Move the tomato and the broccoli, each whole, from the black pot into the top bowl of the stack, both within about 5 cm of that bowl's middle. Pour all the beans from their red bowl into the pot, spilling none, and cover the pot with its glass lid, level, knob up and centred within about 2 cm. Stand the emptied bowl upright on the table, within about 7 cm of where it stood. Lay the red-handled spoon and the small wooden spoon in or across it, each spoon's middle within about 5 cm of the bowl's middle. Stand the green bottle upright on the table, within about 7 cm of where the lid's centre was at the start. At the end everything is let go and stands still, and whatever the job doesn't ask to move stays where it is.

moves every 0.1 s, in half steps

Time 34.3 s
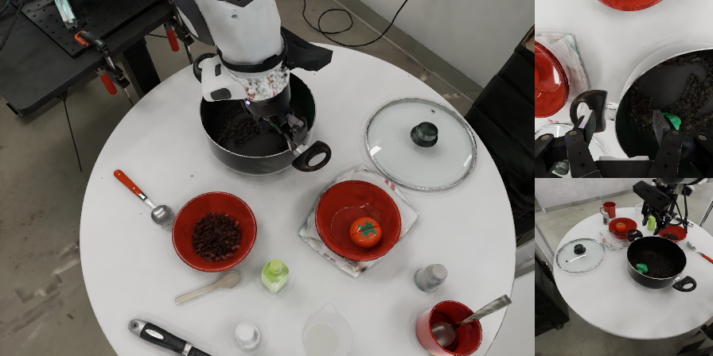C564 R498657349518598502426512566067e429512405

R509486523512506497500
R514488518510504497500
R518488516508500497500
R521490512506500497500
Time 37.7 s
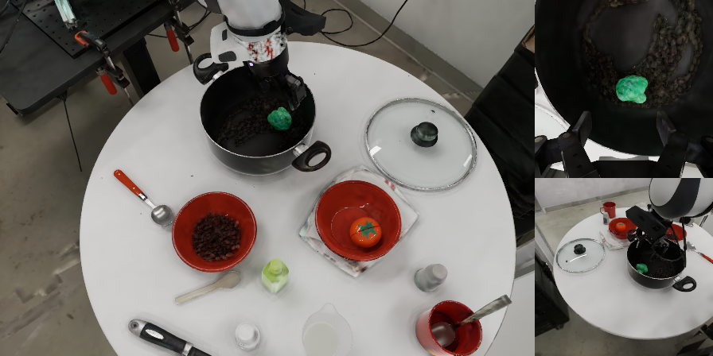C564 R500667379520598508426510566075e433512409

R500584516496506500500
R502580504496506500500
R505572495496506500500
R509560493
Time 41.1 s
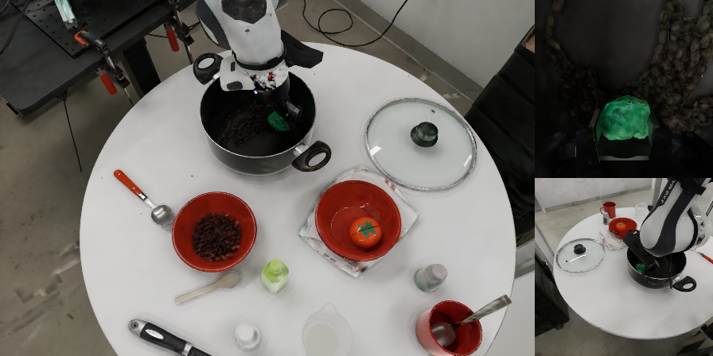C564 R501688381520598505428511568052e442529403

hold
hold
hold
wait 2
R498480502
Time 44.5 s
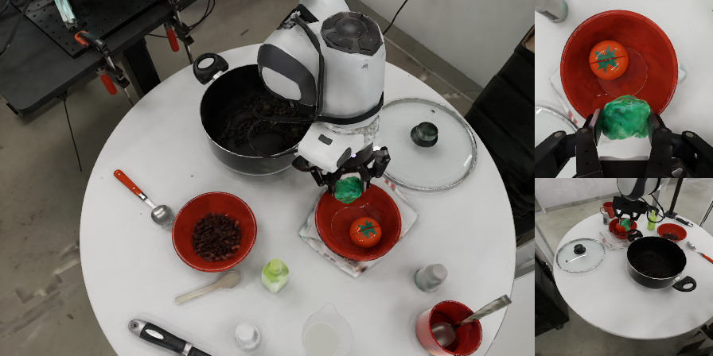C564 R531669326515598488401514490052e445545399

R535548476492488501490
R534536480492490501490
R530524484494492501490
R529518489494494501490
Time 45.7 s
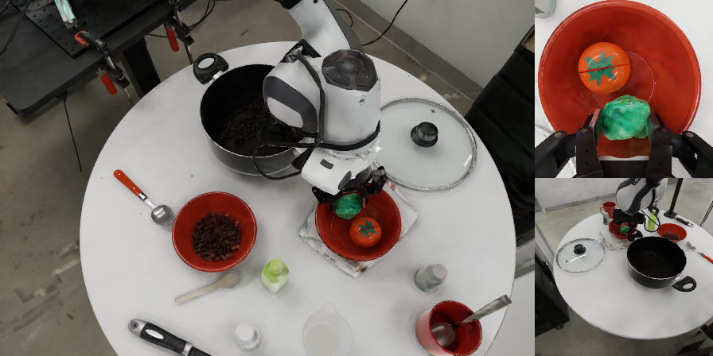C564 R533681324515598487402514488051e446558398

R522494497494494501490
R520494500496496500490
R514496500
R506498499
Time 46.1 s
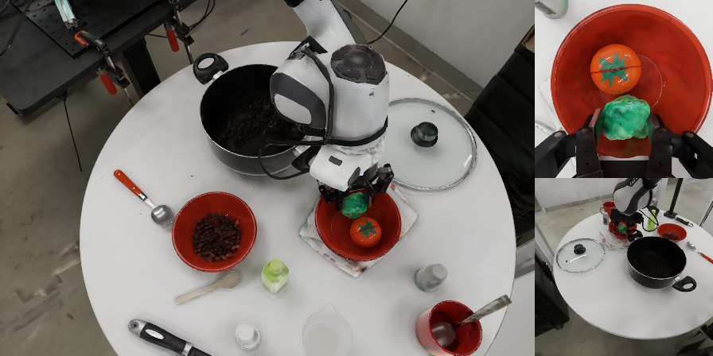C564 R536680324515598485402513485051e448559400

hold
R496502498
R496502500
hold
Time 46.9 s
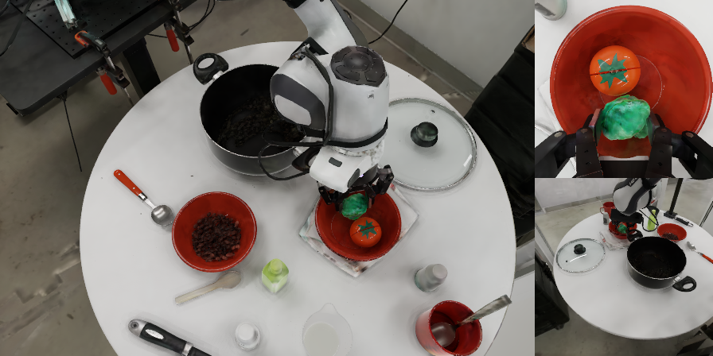C564 R535680324515598485402513485051e448560400

R498498500500500500512
R498498502500500500512
R498498500500500500505
hold
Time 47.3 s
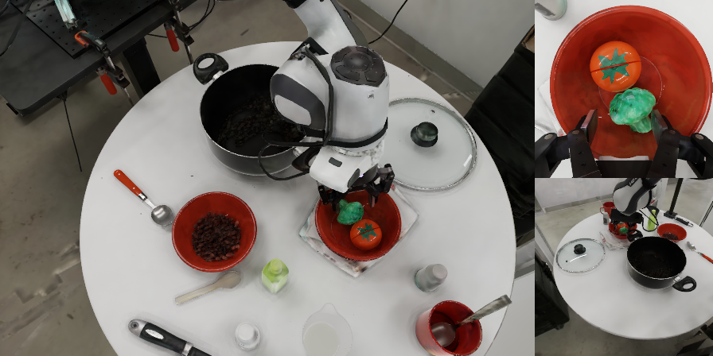C564 R535680324515598485402513485064e448560400

hold
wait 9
R500478502
R500458502
R482428498502498498500
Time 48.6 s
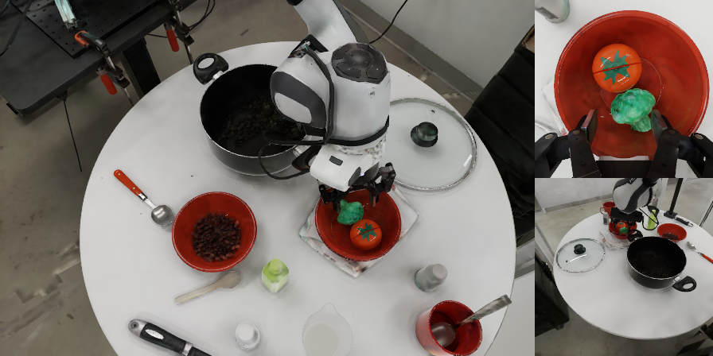C564 R536677323516598485402513485063e447557399

R461408496504496498500
R433426492507494495500
R410452490509494493500
R401478494509494491500
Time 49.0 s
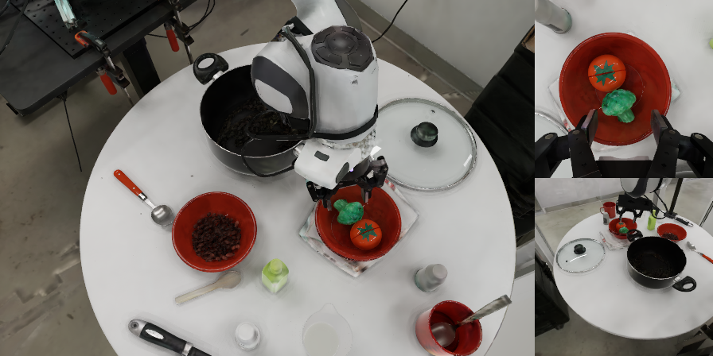C564 R527667320518598488403515483063e442545396

R399496494509494489500
R401502495509492489500
R407502495509492487500
R409498493509494487500
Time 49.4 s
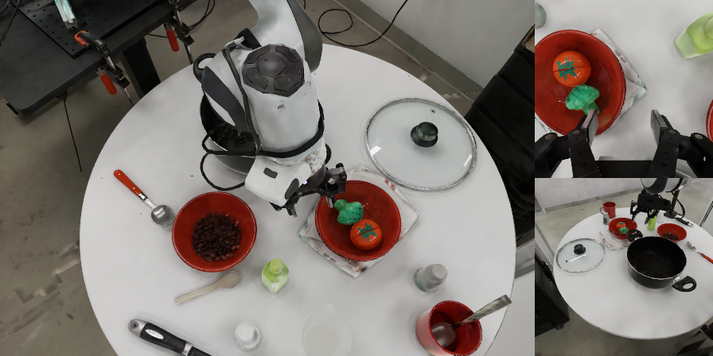C564 R512668317522597493404520480063e431539390

R410496488507494487500
R410496486507494487500
R412496486507494487500
R412496484507494487500
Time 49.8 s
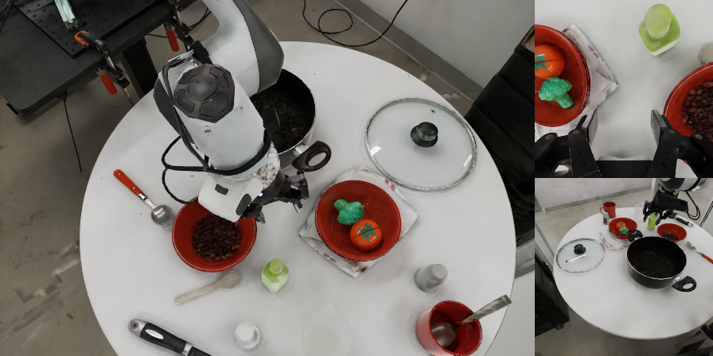C564 R497669315527596498406526477063e419536385

R411498482507494487500
R411498480507496487500
R411500478507496487500
R413500478507496489500
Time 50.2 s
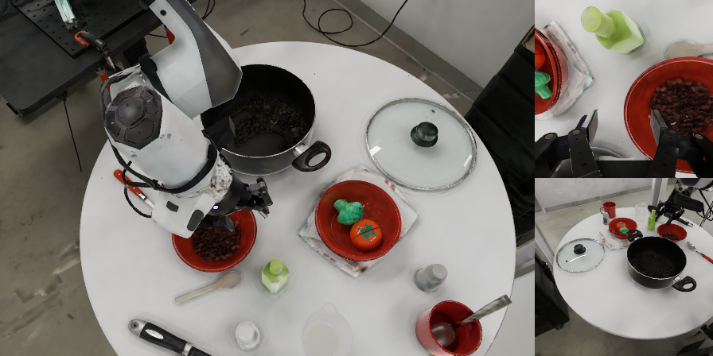C564 R483669312532595502409532474063e407535382

R411500480507494489500
R413502480509494489500
R413504480511494489500
R413506476511496489500
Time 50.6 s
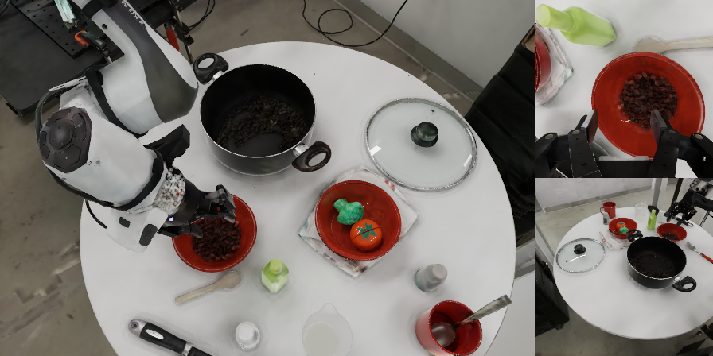C564 R468669309536593507411536471063e396534380

R414510474509496487500
R423514475509496487500
R445516478507498489500
R457516479507498489500
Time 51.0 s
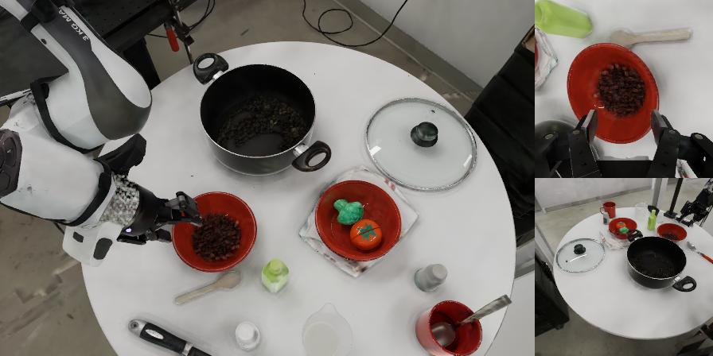C564 R455669308539591512414541469063e386535379

R467516478505500491500
R473514473505500491500
R475514473505502491500
R479514472505502491500
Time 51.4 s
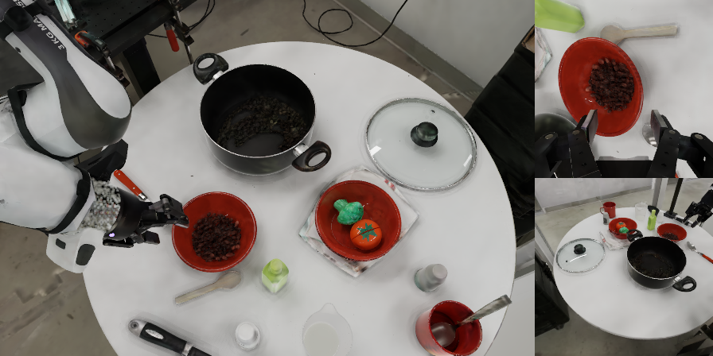C564 R450670307541590514415543468063e382536379

R481514472505502491500
R485514474503502494500
R485514474503502494500
R487514473503504494500
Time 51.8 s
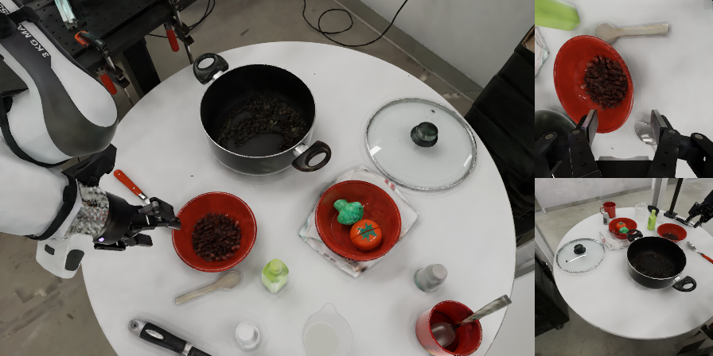C564 R447670307542590516416544468063e380537379

R487512473503504494500
R491512475503504494500
R495512476501504494500
R501512478502504496500
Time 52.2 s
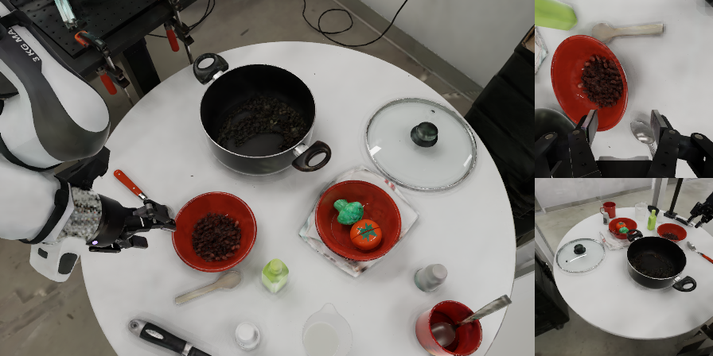C564 R445670306542589516417545468063e379538379

R504512479502504496500
R504510479502504496500
R502512480502504496500
R502510480
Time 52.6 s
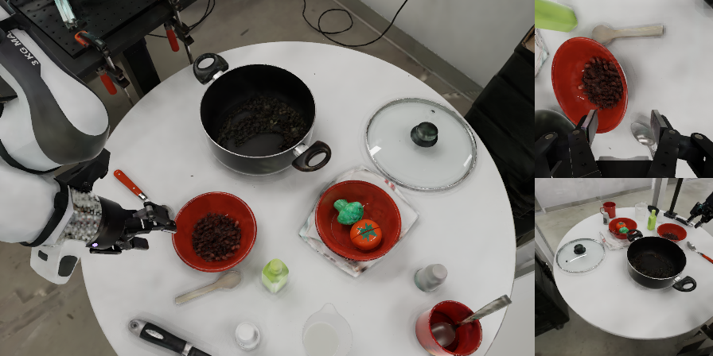C564 R445671305543589516417546469063e379539379

R500508484
R501504490
R502500496
hold
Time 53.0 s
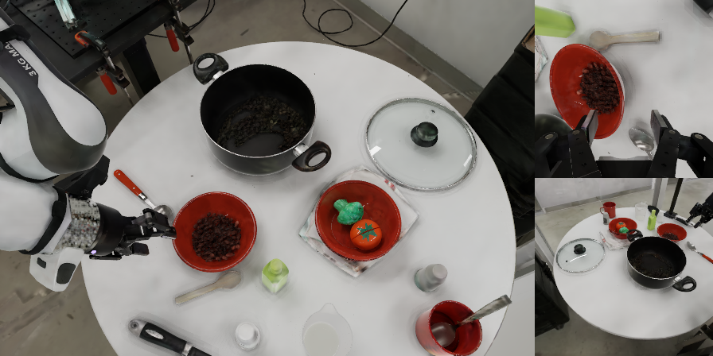C564 R445672303545588516417547470063e379541378

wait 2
R498498502
R498498502
R498498502
R498498502
R498498502
R498498502
R498498502
R498498502
R498498502
R498498502
R498498502
R498498502
R498500502
R496500504
R496502504
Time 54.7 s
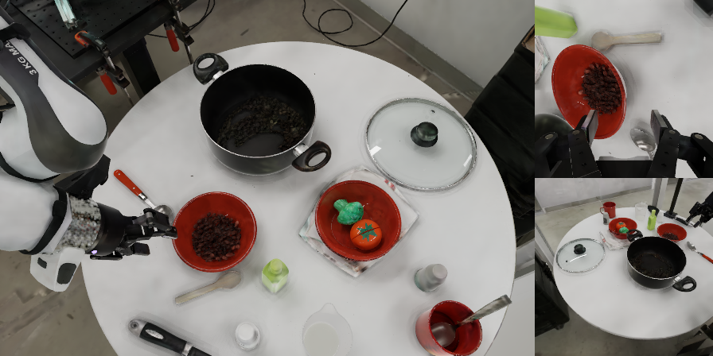C564 R446672303545588516417547469063e379541378

R496502502
hold
hold
hold
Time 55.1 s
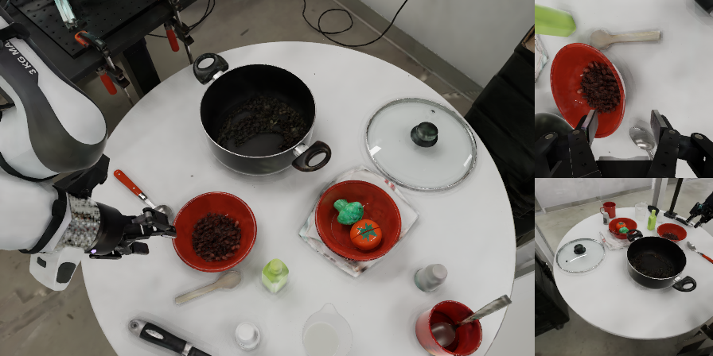C564 R445672303544588516417547469063e379541378

hold
hold
R508516503500502500477
R517530506500502500477
R523544507500502500480
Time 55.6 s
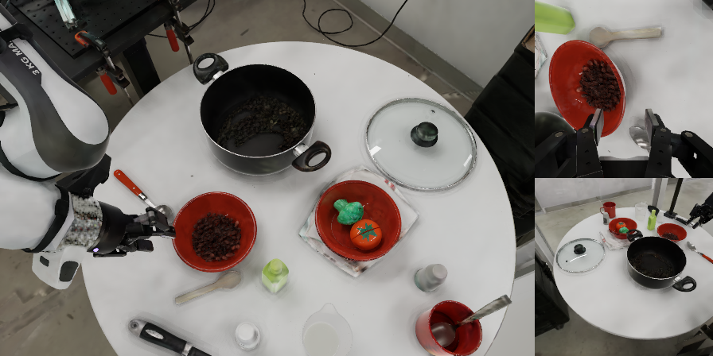C564 R446673305544588517417547469046e380541378

R529552503498502500490
R528554497
R525552493
R521544488
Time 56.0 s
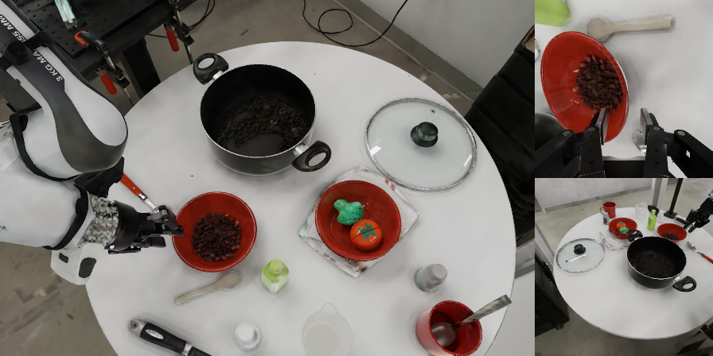C564 R449678308543589518417546469040e382544377

R518538484498506496500
R518534480498506496500
R518534480498504496500
R520534480498504496500
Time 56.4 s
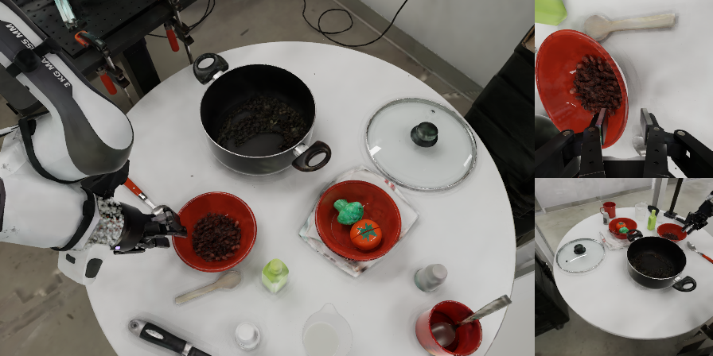C564 R450681308543588518417547469040e383546377

R520536482498504498500
R516532482496504498500
R514526480496504498500
R512522480496506498500
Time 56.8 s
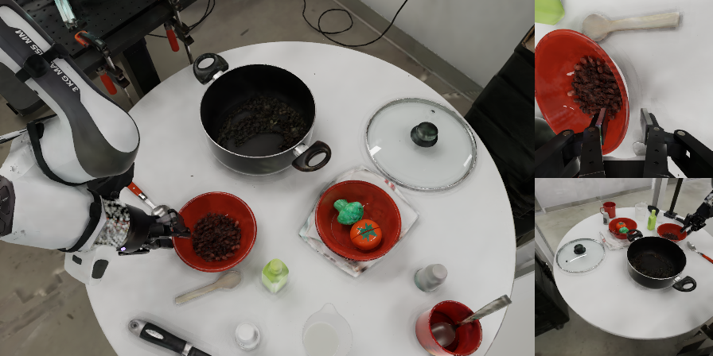C564 R451683308543589518417546469040e384547376

R510518479498506496500
R508518481498506496500
R508518481498504496500
R510516485
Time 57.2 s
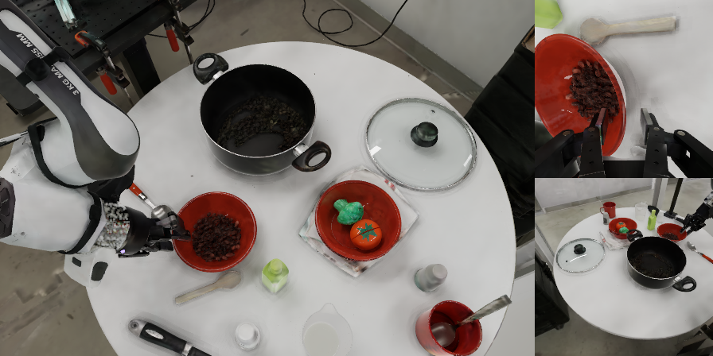C564 R451684307543589517417546469040e384549376

R509512489
R509506493
R507500495
R504496498
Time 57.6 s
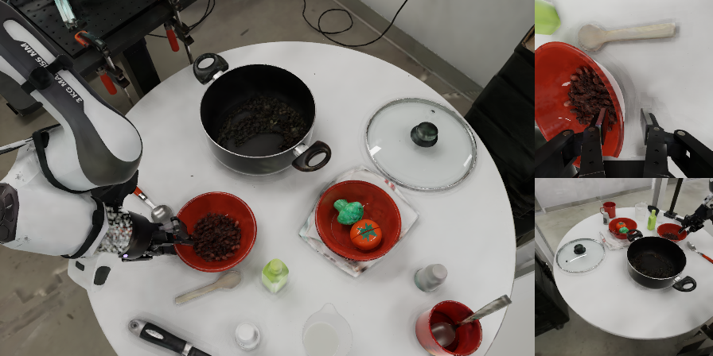C564 R452686306545588516417548470040e384551376

R500494500
R496496502
R495498505
R495498505
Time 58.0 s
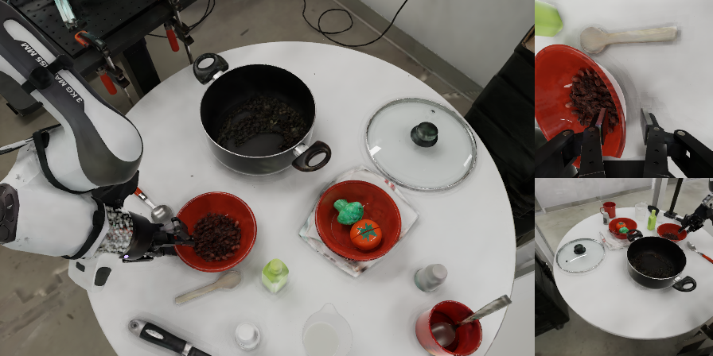C564 R453685305545588516417547470040e384551376

R495498505
R496498504
R496498504
R496498504
R496498504
R496498504
R496498504
R497498506
R499498506
R498496504
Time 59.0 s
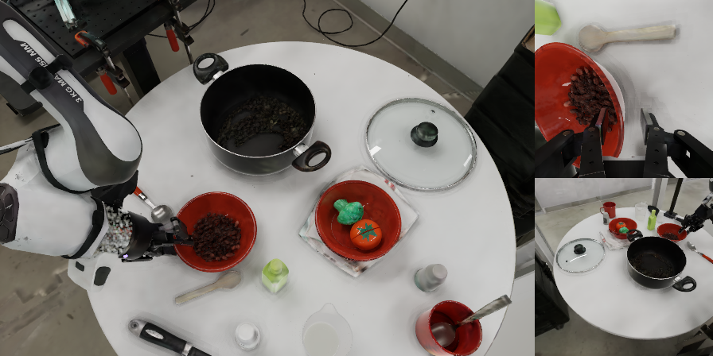C564 R452686306545588516417547470040e384551376

R500496502
R500496502
R500496502
R500496502500500502460
R500496502500500502460
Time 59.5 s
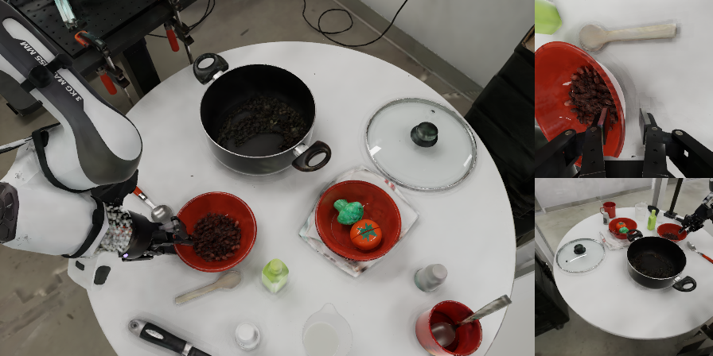C564 R452685306544588516417547470033e384551376

R500498500500500500463
R500500500500500500473
R500502500500500500481
R500502500500500500491
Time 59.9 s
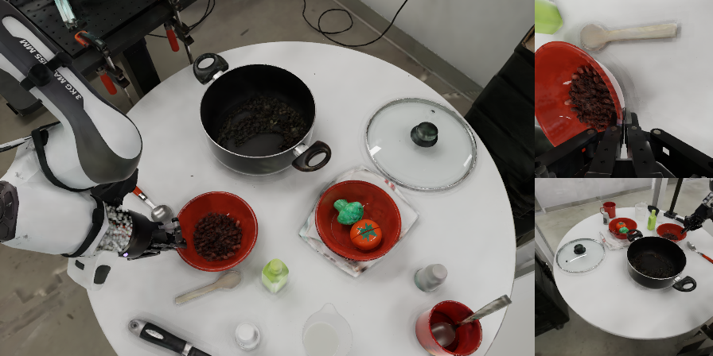C564 R452685306544588516417547470003e384550376

hold
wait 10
R500484500
R500466500
R499430506500500502497
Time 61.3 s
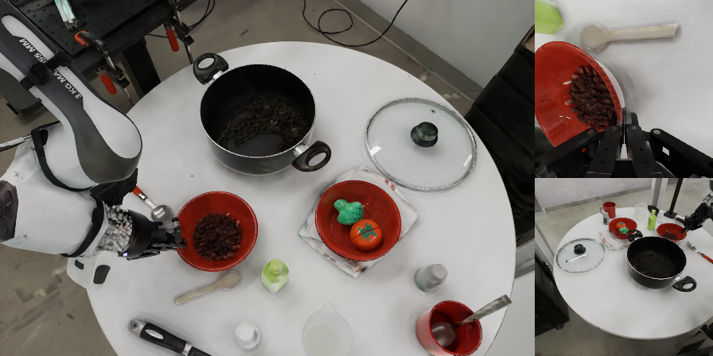C564 R452684306544588516417547469003e384549376

R498396514498500504497
R495366541497502512497
R492348565496502519497
R489346592493502523497
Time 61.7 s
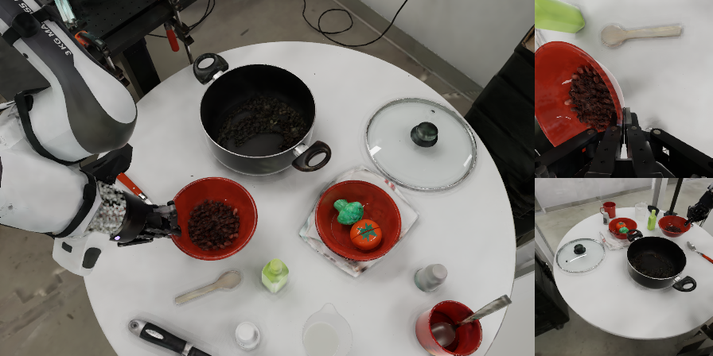C564 R452668309539591515415542469003e385534380

R484350607489500527497
R480366625487500530497
R478380636486502532497
R473410630486502532497
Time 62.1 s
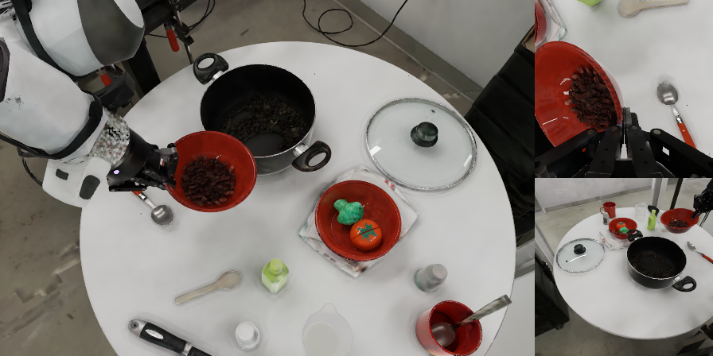C564 R451650325527595512410530468003e389511392

R472432620485502530497
R473448610485500526497
R481464575486500518497
R484472572486500516497
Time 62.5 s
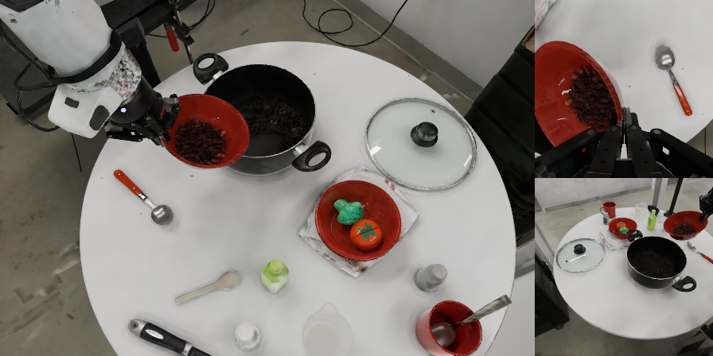C564 R448644341515598509407517467003e395498405

R488476572486500516497
R492478584486500518497
R498480565487498514497
R506472566484498522497
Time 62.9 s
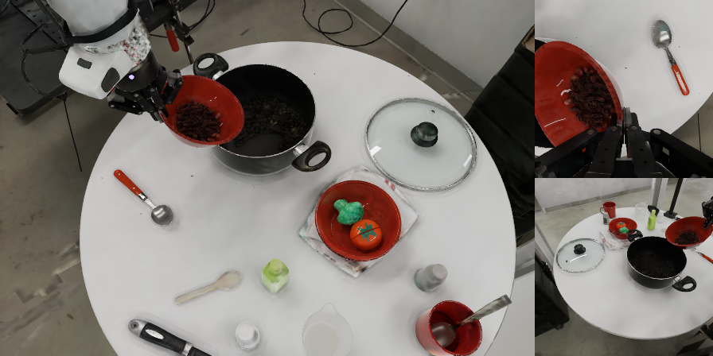C564 R446643353506600506406508467003e399493414

R512466567480498533497
R514468549483498526497
R528464537482498532497
R533460520482498538497
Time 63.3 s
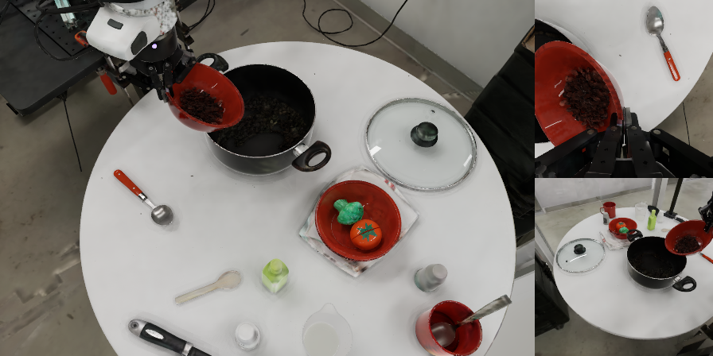C564 R447641361490600499406490466003e404489421

R539462509479498545497
R555464506477498547497
R564472501477498547497
R568480500479498547497
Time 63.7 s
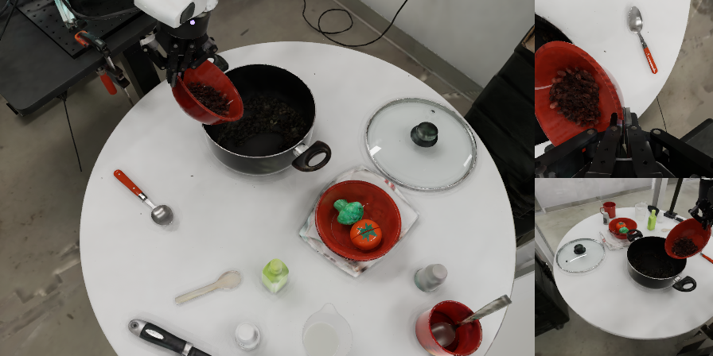C564 R452635365466593489412464468003e411489425

R572492498481500545497
R572504498483500542497
R574510497485500542497
R574512499485498542497
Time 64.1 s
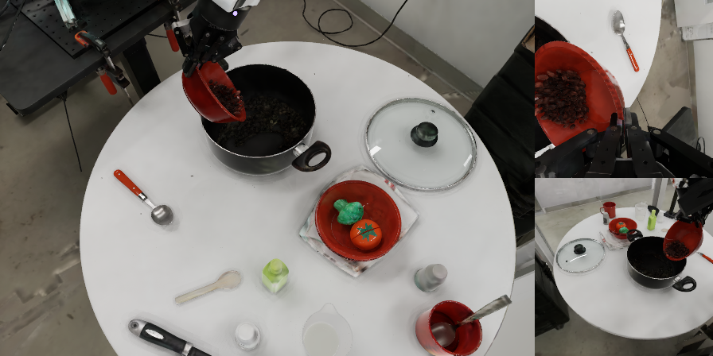C564 R459632367446582481423443473003e421494423

R574508499485498542497
R575504501485498542497
R575500501487498540497
R573498502487498540497
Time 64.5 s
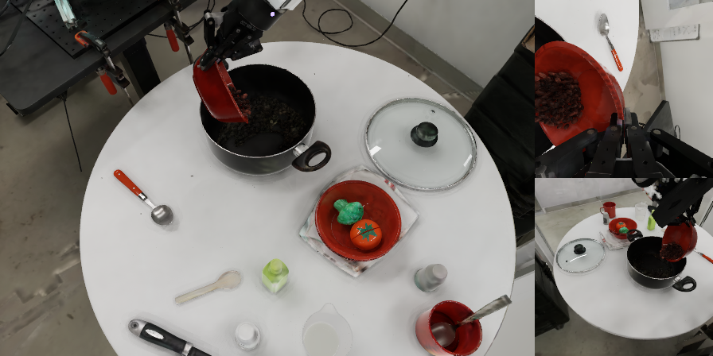C564 R466631370430567475437426477003e433502421

R569500502487500540497
R565504502488500536497
R559508501489500529497
R546512499494500521497
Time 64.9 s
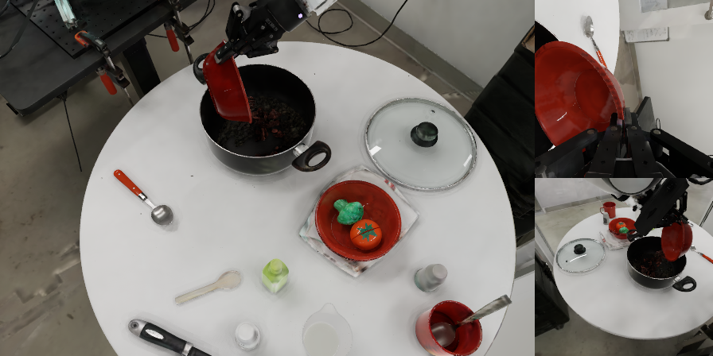C564 R472629371420553471450415483003e443512421

R540512497496500517497
R536510498496500517497
R536508500496498517497
R538508502496498517497
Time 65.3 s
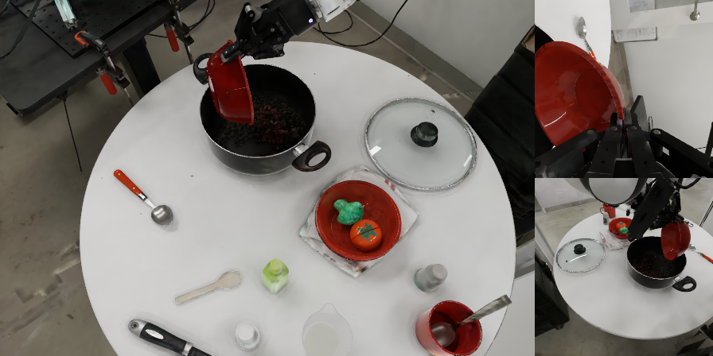C564 R474628371416546470457411486003e448517421

R541510505496498517497
R537510504498498514497
R530512502499498510497
R524514499501498506497
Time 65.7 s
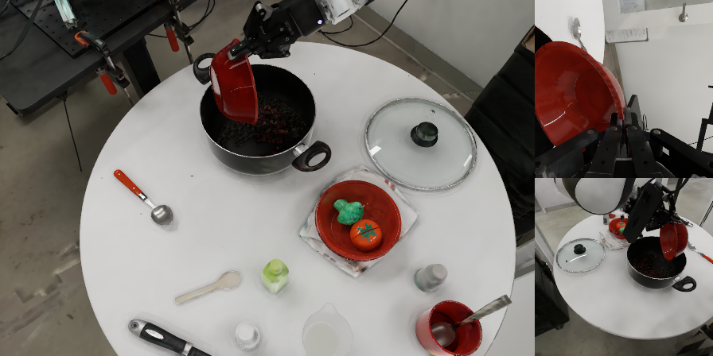C564 R477628372414540469462408488003e452522422

R520512498
R516510498
R516510498
R514510500
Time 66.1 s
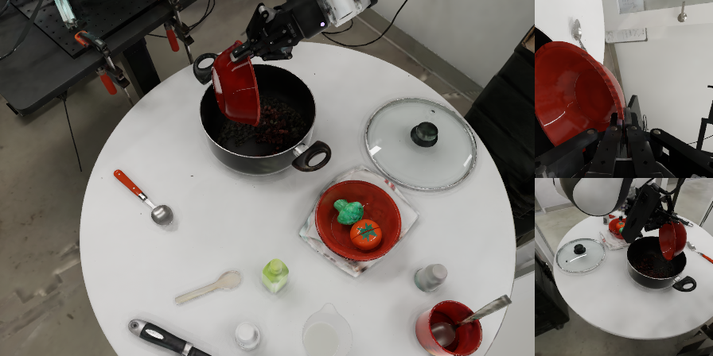C564 R478629371414540469462408488003e453523422

R510508501
R506504501
hold
hold
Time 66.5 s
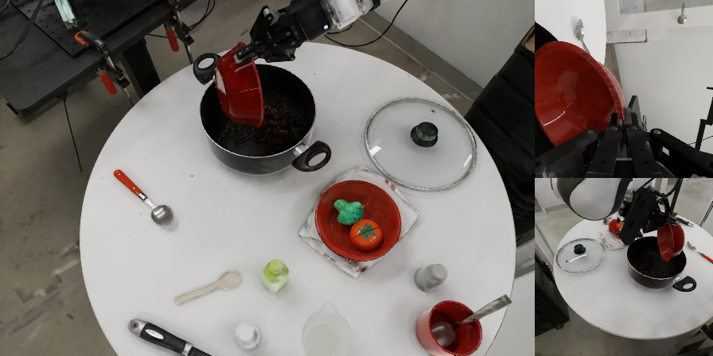C564 R479630372414539468463408487003e454525422

hold
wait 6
R488502497503500492497
R477506493506500483497
R460514487512500466497
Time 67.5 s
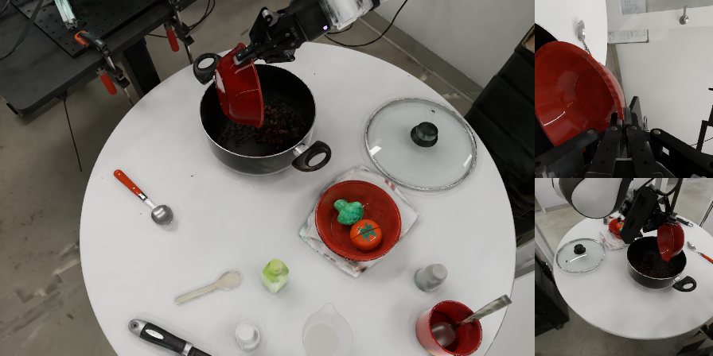C564 R479630370415542468461409486003e452523421

R446518484517500454497
R434516488520500447497
R427512496522502445497
R424508505524502443497
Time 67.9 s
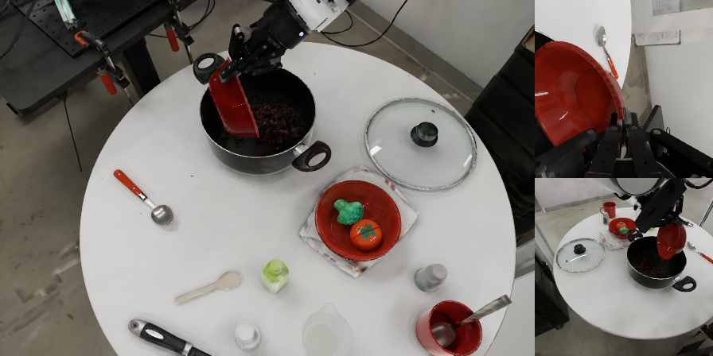C564 R472634364427562473442422479003e440511418

R427506511524502443497
R427502511522500443497
R428496508522500443497
R438490489520502443497
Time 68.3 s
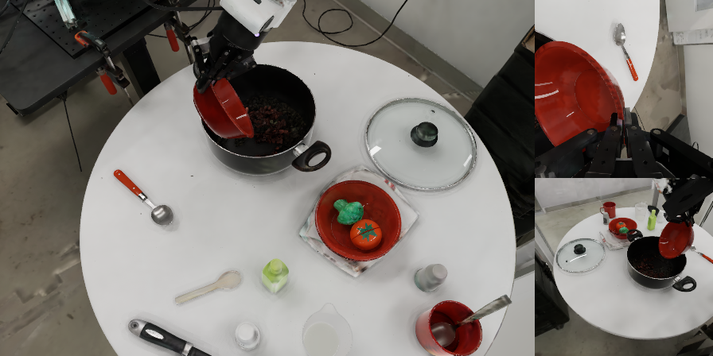C564 R462636361446582480424442471003e425499418

R446486468519502441497
R463484446516502448497
R476484432515502454497
R491486425513502460497
